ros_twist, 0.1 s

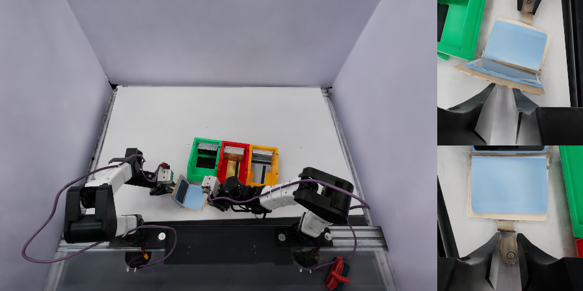R 138 38 22, 21 78 -59, 96 -27 0, 19. L 172 185 69, 2 -86 -51, -100 -2 0, 18. Camera -169 17 957, 52 -1 -86, 0 -100 1

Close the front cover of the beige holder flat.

right_twist: {linear: {x: 0.000, y: 0.000, z: 0.000}, angular: {x: 0.00, y: 0.00, z: 0.00}}
right_gripper: {position: 0.009}
left_twist: {linear: {x: -0.019, y: -0.094, z: 0.019}, angular: {x: -0.11, y: 0.02, z: -0.33}}
left_gripper: {position: 0.019}
